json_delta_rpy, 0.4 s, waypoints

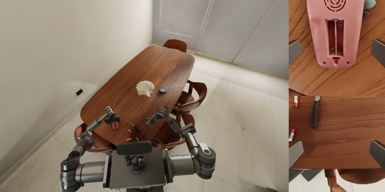R 430 -97 179, 26 29 -92, 74 -67 0, 79. L 511 282 55, -1 0 -100, 14 -99 0, 78. Camera -106 -49 1295, 62 -2 -78, -6 -100 -3

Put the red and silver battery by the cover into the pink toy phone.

{"right": {"position": {"x": -2.3, "y": 2.3, "z": -2.0}, "rotation": {"roll": -0.2, "pitch": -0.1, "yaw": 0.6}, "grip": 1.00}, "left": {"position": {"x": 2.3, "y": -0.1, "z": 15.7}, "rotation": {"roll": -0.2, "pitch": -0.3, "yaw": 0.0}, "grip": 0.80}}
